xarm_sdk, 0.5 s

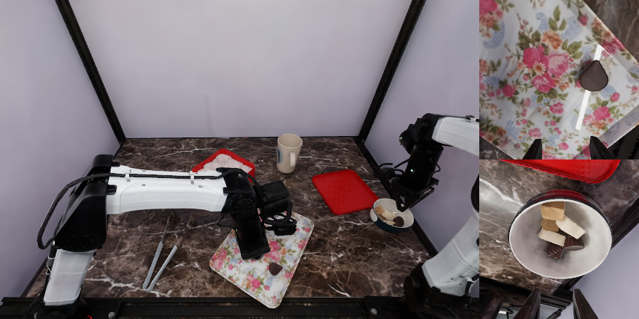R 246 -471 115, -17 -5 -98, 43 -90 -3, 31. L 133 -34 82, 4 -16 -99, -97 -23 0, 44. Camera -171 -3 652, 76 1 -65, 0 -100 -1
right.set_servo_cartesian([245.6, -471.4, 115.2, -178.4, 10.3, 26.0])
right.set_gripper_position(279)
left.set_servo_cartesian([132.6, -33.7, 81.6, 180.0, -9.7, -76.9])
left.set_gripper_position(389)

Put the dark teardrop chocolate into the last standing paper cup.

right.set_servo_cartesian([245.5, -471.5, 115.1, -178.4, 10.4, 26.0])
right.set_gripper_position(273)
left.set_servo_cartesian([103.7, -79.3, 73.5, 180.0, -12.1, -80.6])
left.set_gripper_position(398)
